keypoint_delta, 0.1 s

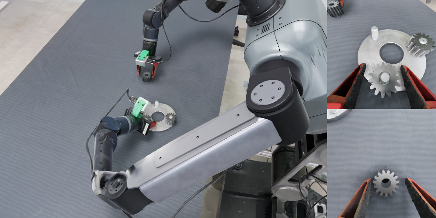R -73 796 873, -16 91 -39, -93 0 36, 58. L -60 811 629, 49 60 63, 79 -1 -61, 57. Camera 829, 0 77 64, 100 0 0

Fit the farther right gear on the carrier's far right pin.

R501512496499499503507500498 L497503497501505496494503501
